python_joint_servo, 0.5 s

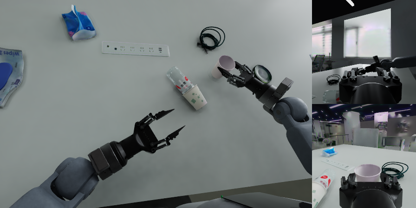R joints -60 47 21 85 37 -1 -31, 577 -260 96, 79 57 -25, 58 -81 -3, 67. L joints 79 -33 0 -116 -37 -29 23, 311 20 202, 45 -89 12, -89 -45 0, 54. Camera 152 205 696, 37 -24 -90, -9 -97 22
right.servo_j([-1.051, 0.827, 0.365, 1.488, 0.645, -0.024, -0.543])
right.gripper.move(0.067)
left.servo_j([1.380, -0.575, -0.007, -2.029, -0.644, -0.509, 0.401])
left.gripper.move(0.054)

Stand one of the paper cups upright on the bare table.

right.servo_j([-1.045, 0.854, 0.360, 1.474, 0.630, -0.023, -0.494])
right.gripper.move(0.064)
left.gripper.move(0.053)
